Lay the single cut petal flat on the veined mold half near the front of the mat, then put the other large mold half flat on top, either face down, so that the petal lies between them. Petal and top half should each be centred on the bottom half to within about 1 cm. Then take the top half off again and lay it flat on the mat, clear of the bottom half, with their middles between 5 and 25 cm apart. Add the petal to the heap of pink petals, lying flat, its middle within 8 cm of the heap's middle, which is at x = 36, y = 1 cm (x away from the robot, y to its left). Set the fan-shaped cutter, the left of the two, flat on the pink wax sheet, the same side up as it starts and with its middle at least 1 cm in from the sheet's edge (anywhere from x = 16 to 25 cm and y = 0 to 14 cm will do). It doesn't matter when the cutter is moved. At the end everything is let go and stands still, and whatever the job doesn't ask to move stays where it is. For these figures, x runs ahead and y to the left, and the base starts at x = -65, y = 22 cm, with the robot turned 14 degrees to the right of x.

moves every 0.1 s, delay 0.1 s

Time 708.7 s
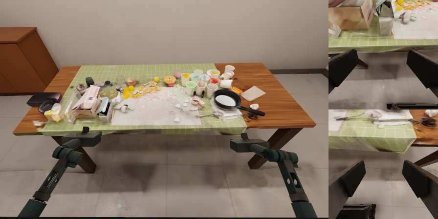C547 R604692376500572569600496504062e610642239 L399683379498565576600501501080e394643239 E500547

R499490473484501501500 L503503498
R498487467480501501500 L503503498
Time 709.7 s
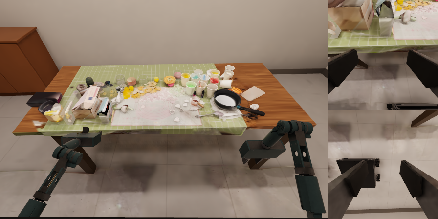C547 R605682338501600501600499501053e612640258 L399683379498565576600501501080e394643239 E500547

R498497501e505498504
R498498503e505499502
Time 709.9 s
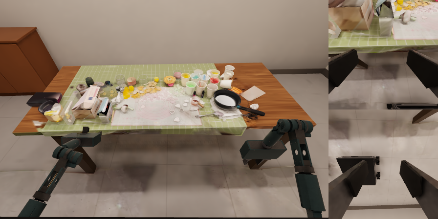C547 R605682337501600499600499501053e613640259 L399683379498565576600501501080e394643239 E500547

R499498503
R498498502
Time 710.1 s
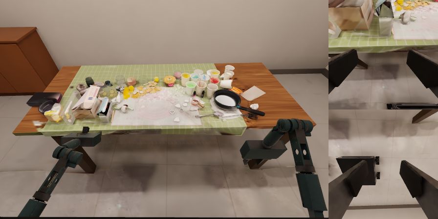C547 R605682337501600499600499501053e614639259 L399683379498565576600501501080e394643239 E500547

R498499502
R499499502
hold
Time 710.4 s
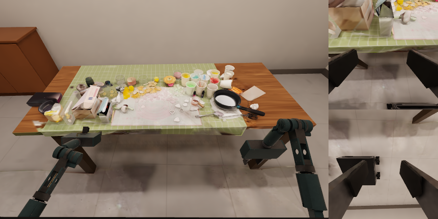C547 R605682338501600499600499501053e614639259 L399683379498565576600501501080e394643239 E500547

hold
hold
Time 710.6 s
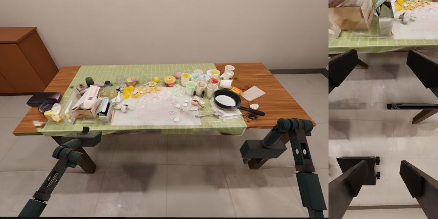C547 R605682338500600499600500501053e614639259 L399683379498565576600501501080e394643239 E500547

B505500505
B510500510
B515500515
B518500517
